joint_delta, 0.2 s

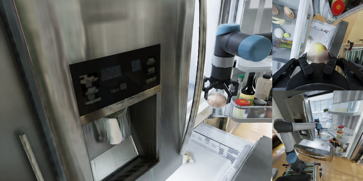R joints -211 -79 95 -107 -91 42, 550 -176 231, 1 -2 -100, -95 -30 -1, 74. Camera 276 540 617, 66 -61 -43, -69 -72 -5

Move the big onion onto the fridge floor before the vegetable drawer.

R504547537421503583460
